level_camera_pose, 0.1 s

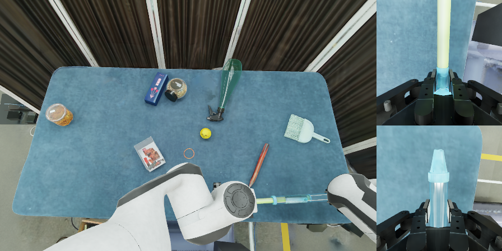R 525 766 17, 0 100 1, 6 1 -100, 26. L 108 772 -6, -1 100 -3, 6 -3 -100, 18. Camera 870, 1 94 35, 100 -1 0
R631692254500600501506501400026 L527693249499600497506497400018

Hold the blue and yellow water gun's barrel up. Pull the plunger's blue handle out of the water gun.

R639694255500600500505500400000 L520694248500600500506500400000
